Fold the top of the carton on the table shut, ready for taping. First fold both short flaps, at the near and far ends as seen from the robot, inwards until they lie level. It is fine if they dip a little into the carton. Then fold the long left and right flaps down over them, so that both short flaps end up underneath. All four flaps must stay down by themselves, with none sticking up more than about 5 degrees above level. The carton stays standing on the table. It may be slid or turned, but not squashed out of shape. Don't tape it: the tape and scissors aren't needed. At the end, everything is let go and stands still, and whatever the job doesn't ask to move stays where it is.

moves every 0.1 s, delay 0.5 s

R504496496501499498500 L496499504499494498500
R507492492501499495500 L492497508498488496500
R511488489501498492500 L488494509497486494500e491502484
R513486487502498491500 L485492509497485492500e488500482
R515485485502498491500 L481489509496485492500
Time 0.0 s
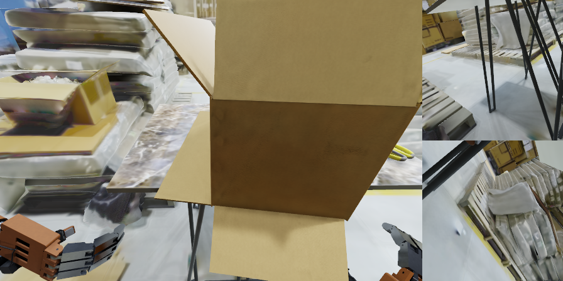C532 R610646319500563578400502499114e617640215 L394640339500535594594467512121e361628266 E500532

R516483485502498490500 L480487508495485492500
R515484486502498490500 L481486507496487493500
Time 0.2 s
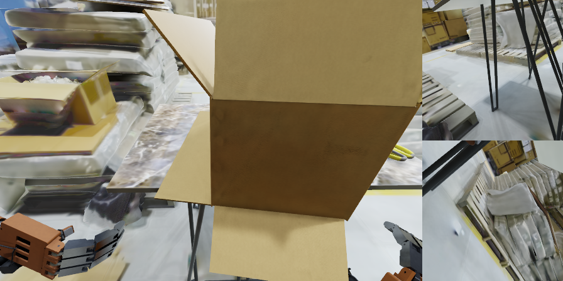C532 R611645319501563578400504499114e619639214 L392640340494536593592466519121e361628265 E500532

R514485486502498490500 L482486506497489494500e495499495
R512487488501498491500 L485487504497491495500e494498496
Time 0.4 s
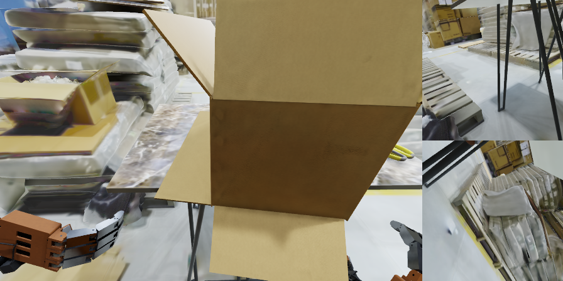C532 R613642317504561579401510498114e623637212 L389638342486539591587461530121e360629262 E500532

R510490490500498493500 L487489503498493496500
R505496495500499496500 L494494501499497498500
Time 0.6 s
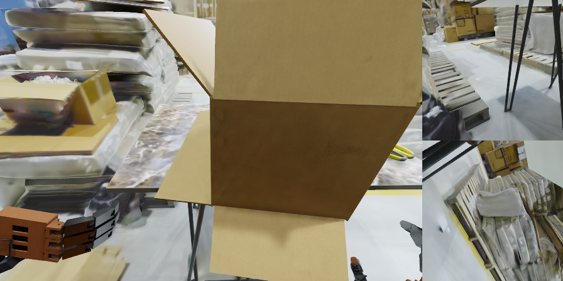C532 R617638314508559580401517497114e628635210 L385636344478543587581458541121e359629261 E500532

hold
R498501499
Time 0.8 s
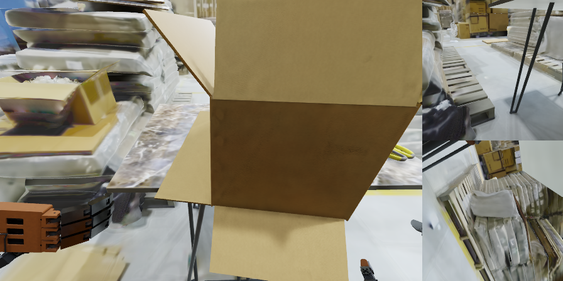C532 R620634311511557581403524496114e633632208 L381633346472547584574455550121e359630260 E500532

R498501499
R499501499
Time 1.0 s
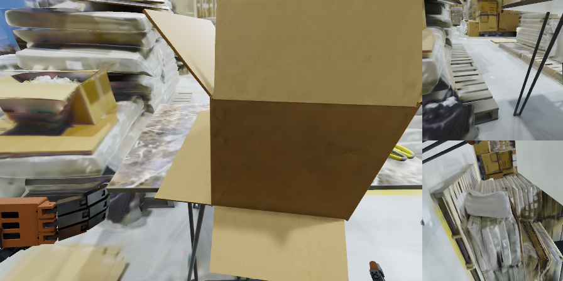C532 R623631309514556582405530496114e637630207 L378630347469550580568453556121e359629259 E500532

hold
R500494499e500493500 L500493500e499493500
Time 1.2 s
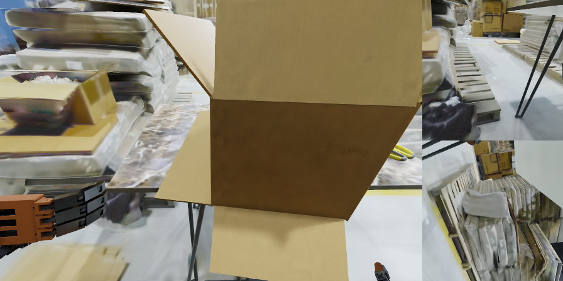C532 R624630308515555582405532495114e639628206 L376629347467551580566452558121e358629260 E500532

R500487500e500486500 L500486500e499486500
R500483500e500482500 L500483500e500482500
R499482500e500482500 L500483500e500482500
R499482500e500482500 L500482500e500482501
R500483500e500482499 L500482500e500482501
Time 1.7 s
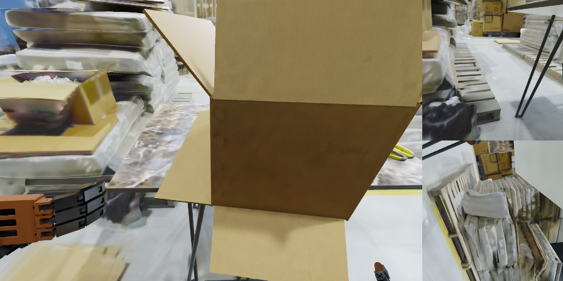C532 R624630308515555582405532496114e639628206 L376629347467551580566452558121e358629260 E500532

R500483500e500483499 L500483500e500482500
R500483500e500482500 L500483500e500483500
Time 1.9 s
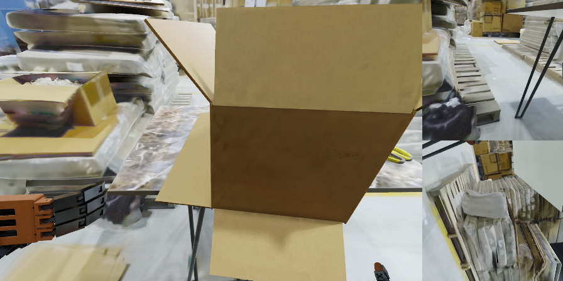C532 R624630308515555582405532495114e639628206 L376629347468551580567453558121e358629260 E500532

R500482500e500482500 L500482500e500482500
R499482499e500482500 L500482500e499482500
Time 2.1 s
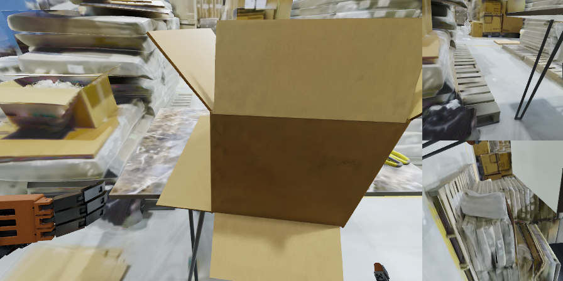C532 R624631308515555582405532495114e639628206 L376629347468551580567453558121e358629260 E500532

R500482499e500483500 L500483500e499483500
R500483500e500483500 L500483500e500483500
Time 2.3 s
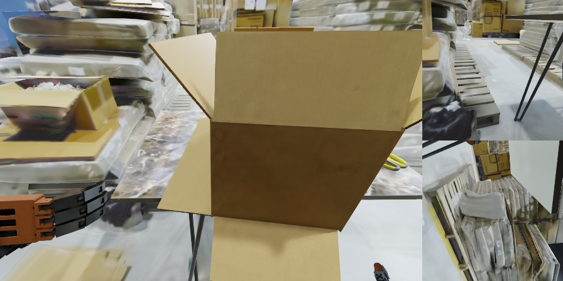C532 R624631308515555582405532495114e639628206 L376629347468551580567453558121e358629260 E500532

R500483500e500483500 L500483500e500482500
R500482500e500482500 L500482500e500482500
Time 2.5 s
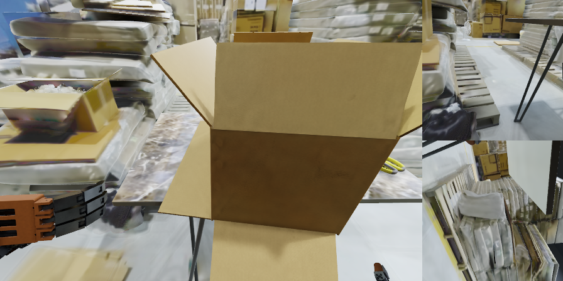C532 R624631308515555582405532495114e639628206 L376629347468551580567453558121e358629260 E500532

R500482500e500482500 L500482500e500482500
R500483500e500483500 L500483500e500483500
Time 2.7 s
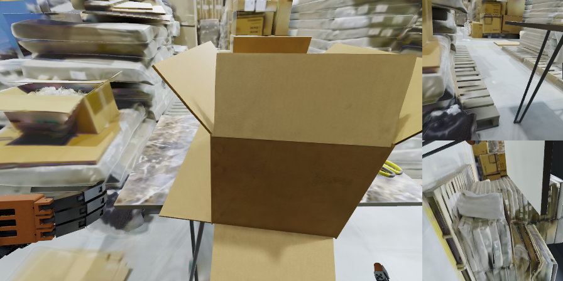C532 R624631308515555582405532495114e639628206 L376629347468551580567453558121e358629260 E500532

R500483500e500483500 L500483500e500483500
R500482500e500482500 L500482500e500482500
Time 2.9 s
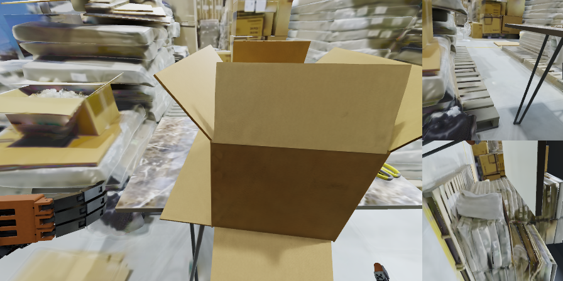C532 R624631308515555582405532495114e639628206 L376629347468551580567453558121e358629260 E500532

R500482500e500482500 L500482500e500482500
R499483500e500483500 L500483500e500483500
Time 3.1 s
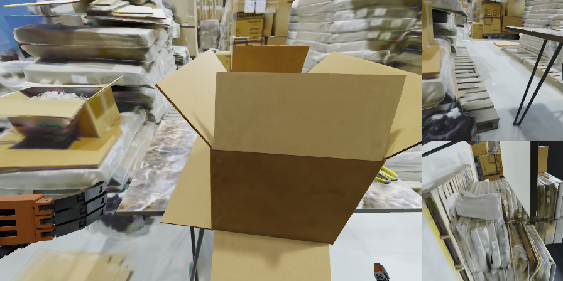C532 R624631308515555582405532495114e639628206 L376629347468551580567453558121e358629260 E500532

R500483500e500483500 L500483500e500483500
R500482500e500482500 L500482500e500482500
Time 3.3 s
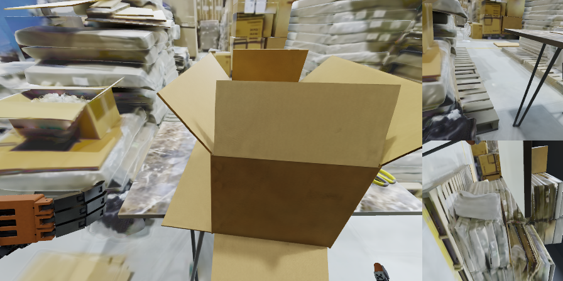C532 R624631308515555582405532495114e639628206 L376629347468551580567453558121e358629260 E500532

R500482500e500482500 L500482500e500482500
R500483500e500482500 L500482500e500482500
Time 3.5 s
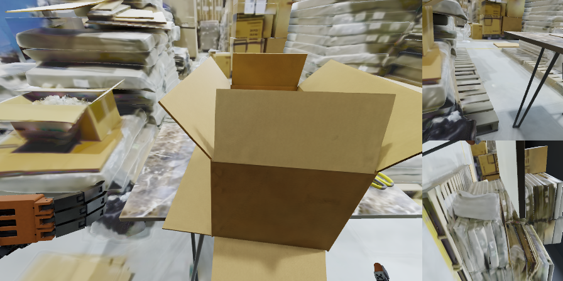C532 R624631308515555582405532495114e639628206 L376629347468551580567453558121e358629260 E500532

R500483500e500483500 L500482500e500483500
R500482500e500482500 L500483500e500483500
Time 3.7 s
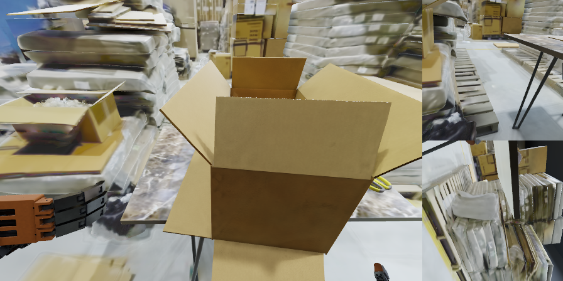C532 R624631308515555582405532495114e639628206 L376629347468551580567453558121e358629260 E500532

R500482500e500482500 L500483500e500483500
R500483500e500482500 L500482500e500482500
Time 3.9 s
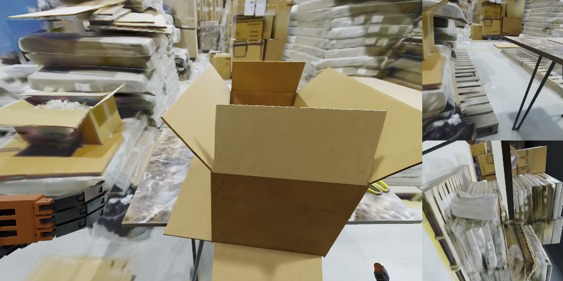C532 R624631308515555582405532495114e639628206 L376629347468551580567453558121e358629260 E500532

R500483500e500482500 L500483500e500483500
R500482500e500482500 L500483500e500483500
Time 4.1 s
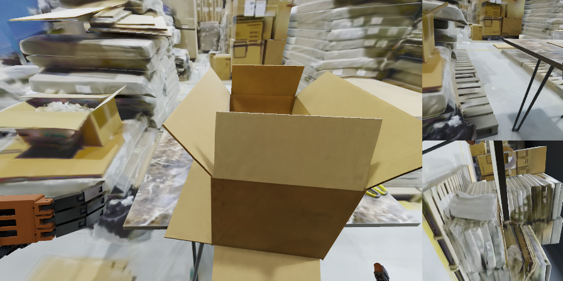C532 R624631308515555582405532495114e639628206 L376629347468551580567453558121e358629260 E500532

R500482500e500482500 L500483500e500483500
R500483500e500482500 L500482500e500483500
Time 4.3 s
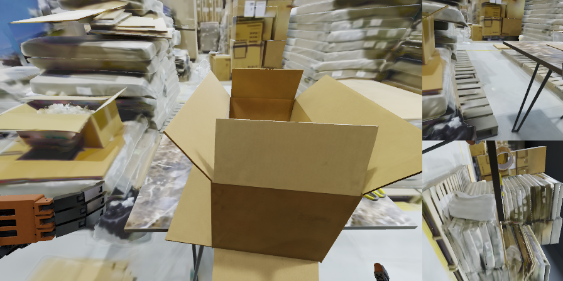C532 R624631308515555582405532495114e639628206 L376629347468551580567453558121e358629260 E500532

R500483500e500483500 L500482499e500483500
R500482500e500482500 L500483500e500483500
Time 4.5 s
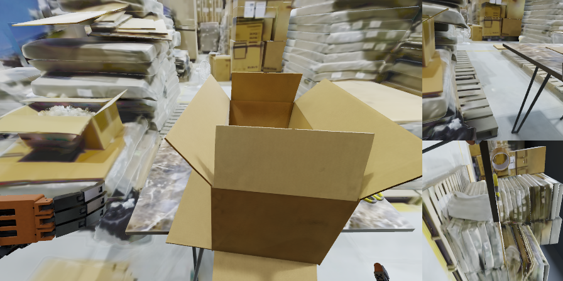C532 R624631308515555582405532495114e639628206 L376629347468551580567453558121e358629260 E500532

R500482500e500482500 L500483500e500482500
R500483500e500482500 L500482500e500482500
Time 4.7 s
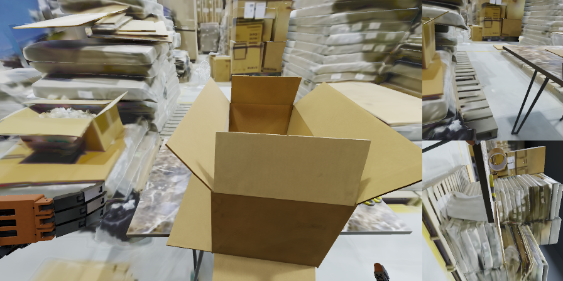C532 R624631308515555582405532495114e639628206 L376629347468551580567453558121e358629260 E500532

R500483500e500482500 L500482500e500482500
R500482500e500482499 L500483500e500483500
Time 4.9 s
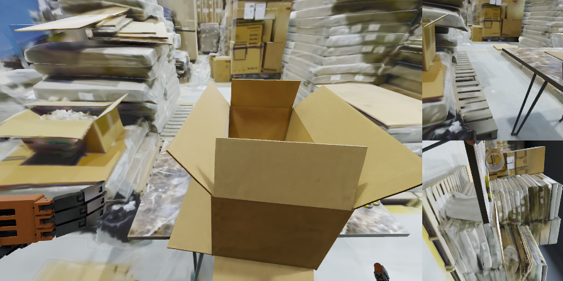C532 R624631308515555582405532495114e639628206 L376629347468551580567453558121e358629260 E500532

R500482500e500483499 L500483500e500483500
R500483500e500483500 L500482500e500483500
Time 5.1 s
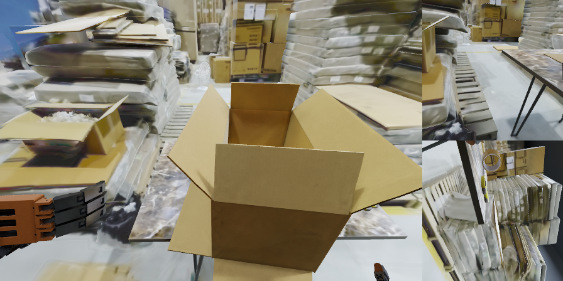C532 R624631308515555582405532495114e639628206 L376629347468551580567453558121e358629260 E500532

R500483500e500482500 L500482500e500482500
R500482500e500482500 L500483500e500482499
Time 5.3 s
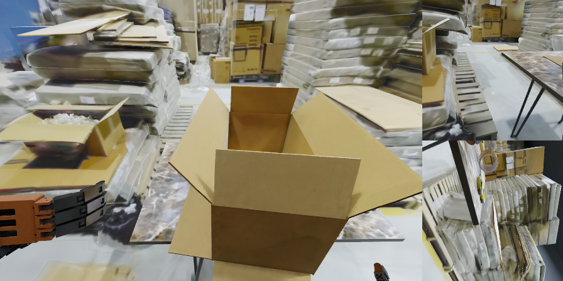C532 R624631308515555582405532495114e639628206 L376629347468551580567453558121e358629260 E500532

R500482500e500482500 L500483500e500482500
R500483500e500483500 L500482500e500483500
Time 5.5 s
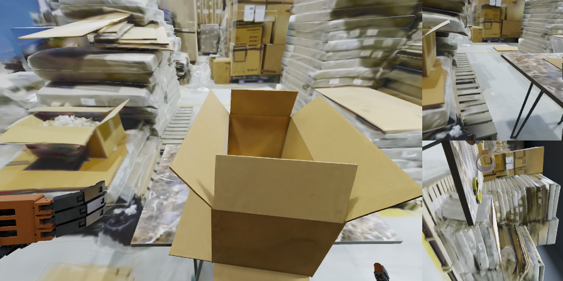C532 R624631308515555582405532495114e639628206 L376629347468551580567453558121e358629260 E500532

R500483499e500483500 L500482500e500483500
R500483499e500482500 L500483500e500483500
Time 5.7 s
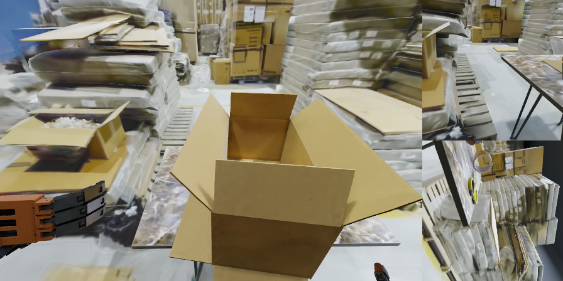C532 R624631308515555582405532495114e639628206 L376629347468551580567453558121e358629260 E500532

R500482500e500482500 L500483500e500482500
R500482500e500482500 L500482500e500482500
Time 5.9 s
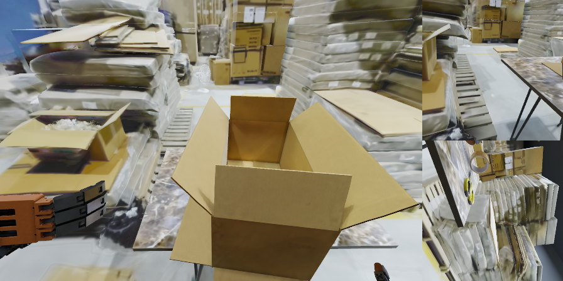C532 R624631308515555582405532495114e639628206 L376629347468551580567453558121e358629260 E500532

R500483500e500483500 L500482500e500482500
R500482500e500483500 L500483500e500483500
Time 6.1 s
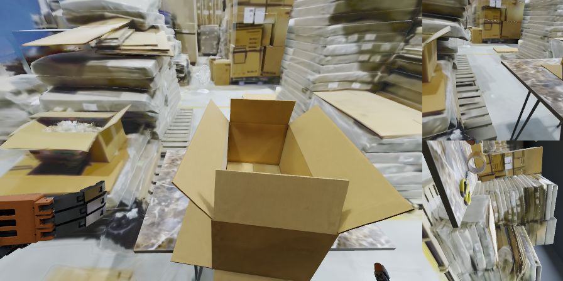C532 R624631308515555582405532495114e639628206 L376629347468551580567453558121e358629260 E500532

R500482500e500483500 L500483500e500483500
R500483500e500483500 L500482500e500482500
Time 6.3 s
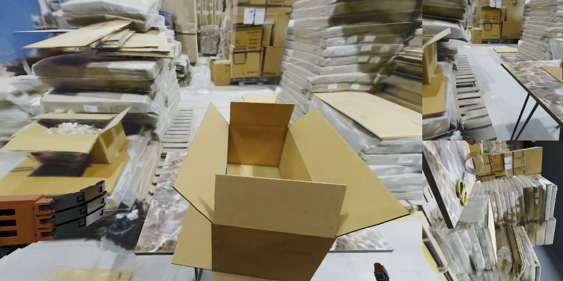C532 R624631308515555582405532495114e639628206 L376629347468551580567453558121e358629260 E500532

R500483500e500482500 L500482500e500482500
R500482500e500482500 L500482500e500482500
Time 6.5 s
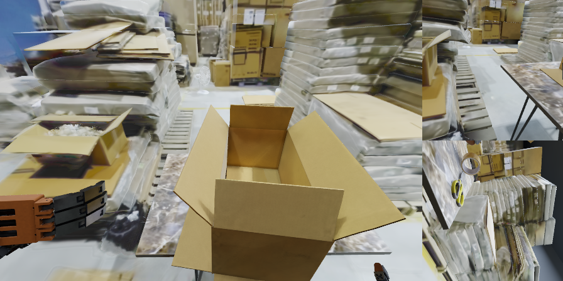C532 R624631308515555582405532495114e639628206 L376629347468551580567453558121e358629260 E500532

R500482500e500482500 L500482500e500483500
R500483500e500483500 L500483500e500483500
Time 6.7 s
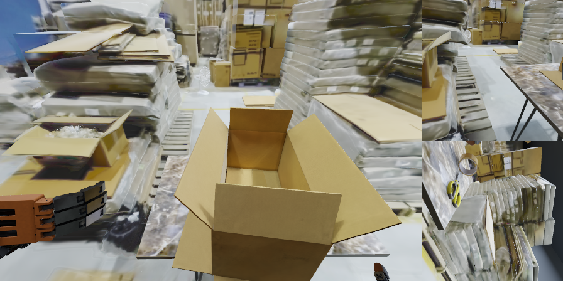C532 R624631308515555582405532495114e639628206 L376629347468551580567453558121e358629260 E500532

R500483500e500483500 L500483500e500483499
R500488500e500488500 L500488500e500488500
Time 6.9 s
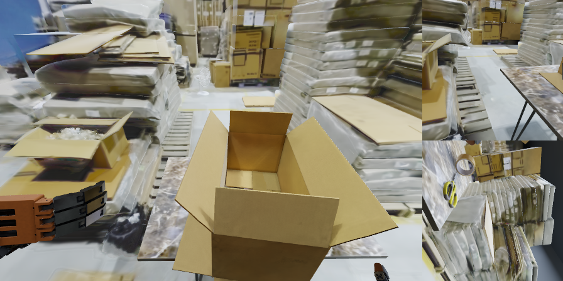C532 R624631308515555582405532495114e639628206 L376629347468551580567453558121e358629260 E500532

R500495500e500495500 L500496500e500495500
Re500498500 Le500499500
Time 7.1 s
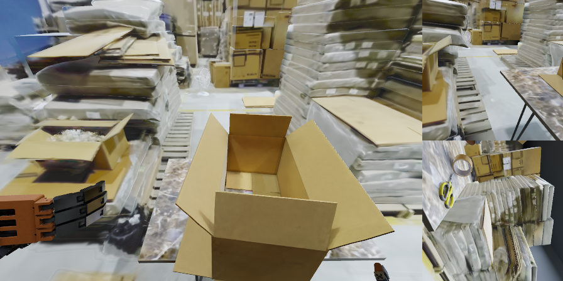C532 R624631308515555582405532495114e639628206 L376629347468551580567453558121e358629260 E500532

Re500499500 Le501499500
Re500499500 Le500499500
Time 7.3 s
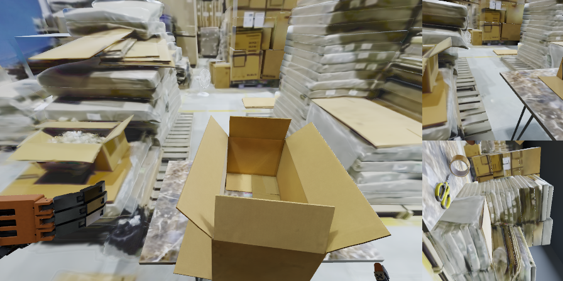C532 R624631308515555582405532495114e639629206 L376629347468551580567453558121e358629260 E500532

Re500499500 Le500498500
hold
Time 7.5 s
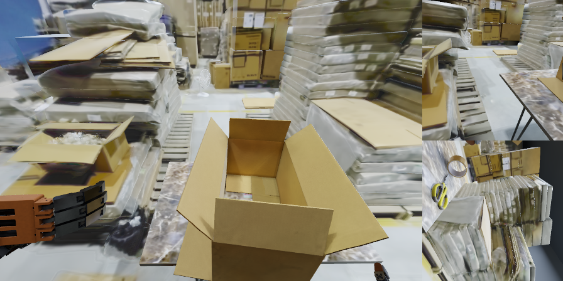C532 R624630308515555582405532495114e639628206 L376629347468551579567453558121e358629260 E500532

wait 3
E500566
E500566
E500522
hold
hold
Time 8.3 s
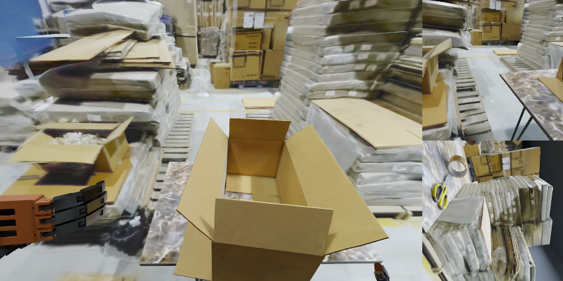C532 R624630308515555582405532495114e639628206 L376629347468551579567453558121e358629260 E500534

B500495500
B500490500
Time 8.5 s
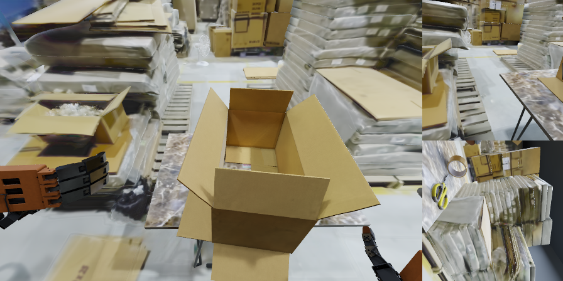C543 R624628307514555582405532495114e639626205 L376627346468551579567453558121e358627258 E500542

B500486500
B500482500
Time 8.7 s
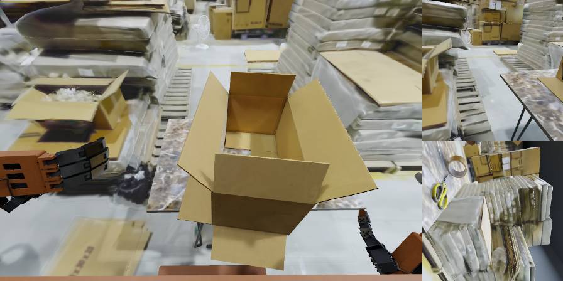C545 R624627306514555582405532495114e639625204 L376626345468551579567453558121e358626258 E500545

B500481500
B500481500
B500481500
B500481500
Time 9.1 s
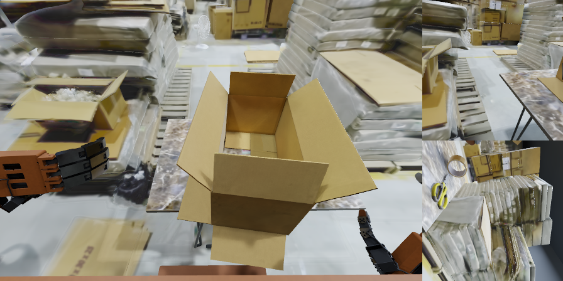C545 R624627306514555582405532495114e639625204 L376626345468551579567453558121e358626258 E500545

B500481500
B500481500
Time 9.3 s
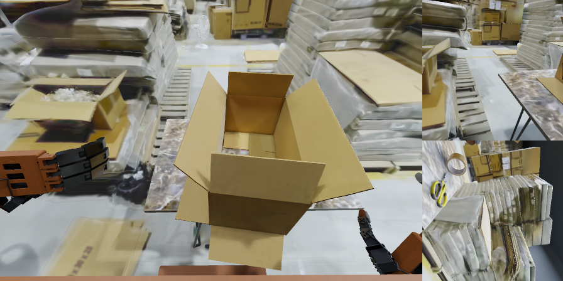C545 R624627306514555582405532495114e639625204 L376626345468551579567453558121e358626258 E500545

B500481500
B500481500
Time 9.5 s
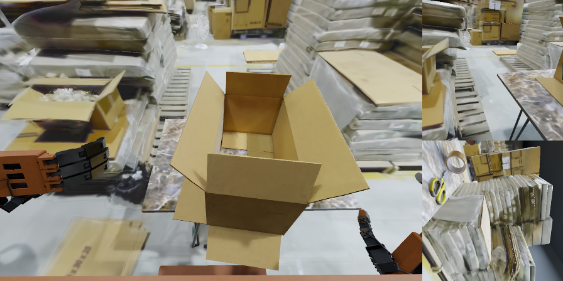C545 R624627306514555582405532495114e639625204 L376626345468551579567453558121e358626258 E500545

B500481500
B500486500
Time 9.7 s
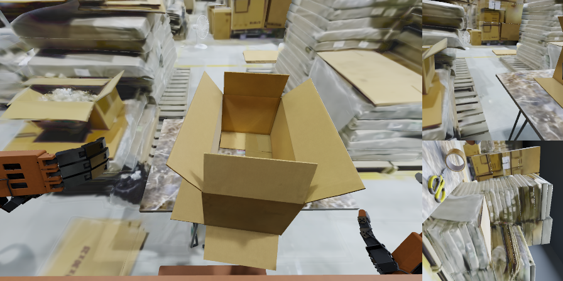C545 R624627306514555582405532495114e639625204 L376626345468551579567453558121e358626258 E500545

B500491500
B500495500
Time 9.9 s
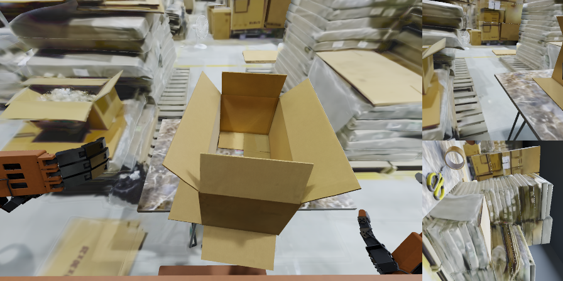C545 R624627306514555582405532495114e639625204 L376626345468551579567453558121e358626258 E500545

hold
hold
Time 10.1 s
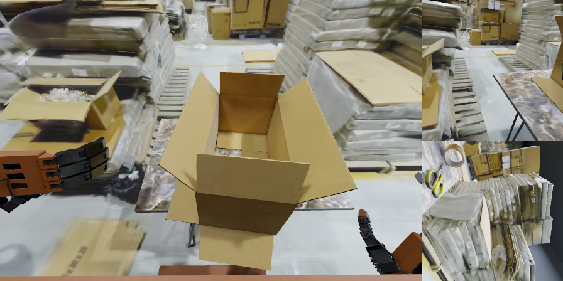C545 R624627306514555582405532495114e639625204 L376626345468551579567453558121e358626258 E500545

hold
R499492512500498498500 L507492501500502500500
